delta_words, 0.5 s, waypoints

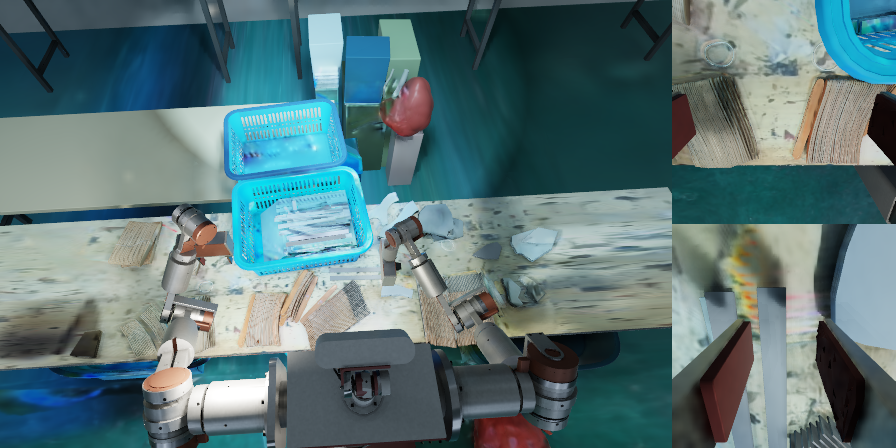R 163 1353 566, 0 100 0, 1 0 -100, 30. L -417 1140 532, 0 100 2, 100 0 6, 84. Camera 1402, -1 86 51, 100 2 0

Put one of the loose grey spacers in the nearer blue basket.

R left 6 down 38 away 8 tipaway 0 close 1 L tipaway 0
